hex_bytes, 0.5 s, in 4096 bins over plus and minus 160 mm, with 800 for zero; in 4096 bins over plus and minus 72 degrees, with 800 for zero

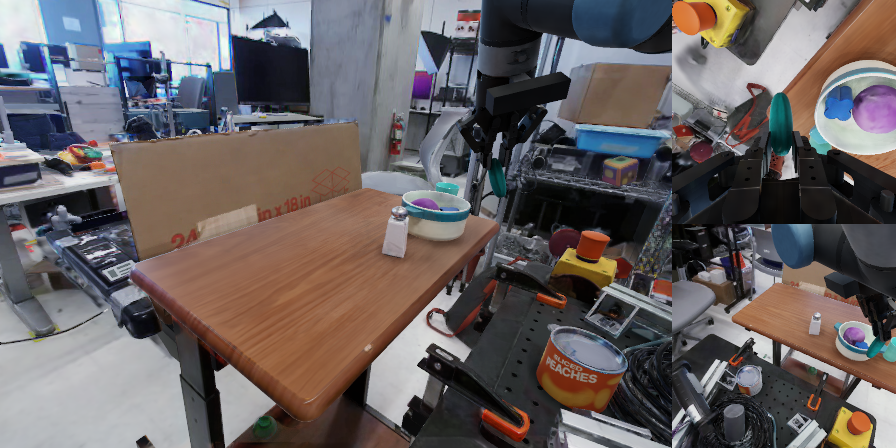R 278 99 575, 28 88 38, -96 29 5, 19. Camera 251, 2 38 92, 100 -6 0

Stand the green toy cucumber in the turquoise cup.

4029D998681E678AC0FFF
